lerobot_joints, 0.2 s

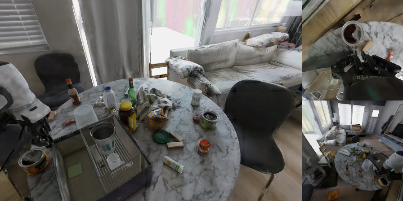R joints 8 -14 0 -172 -6 161 47, 314 45 87, 2 -3 -100, 55 83 -1, 23. Camera 238 -521 584, 66 47 -59, 58 -82 0
{"j1.pos": 8.3, "j2.pos": -14.1, "j3.pos": -0.5, "j4.pos": -172.3, "j5.pos": -6.5, "j6.pos": 161.0, "j7.pos": 47.4, "grip.pos": 26}

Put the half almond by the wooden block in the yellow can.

{"j1.pos": 8.7, "j2.pos": -15.2, "j3.pos": -0.8, "j4.pos": -173.2, "j5.pos": -6.7, "j6.pos": 161.1, "j7.pos": 46.9, "grip.pos": 26}
